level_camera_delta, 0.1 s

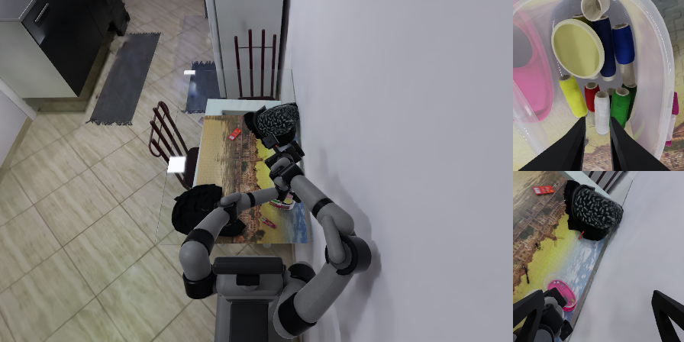R 103 868 594, 1 60 80, 80 -49 35, 89. L 115 1298 606, -10 99 5, -41 0 -91, 20. Camera 1352, 0 86 51, 100 0 0

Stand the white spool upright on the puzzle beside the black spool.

R500500500500500500500 L499516497499498501499
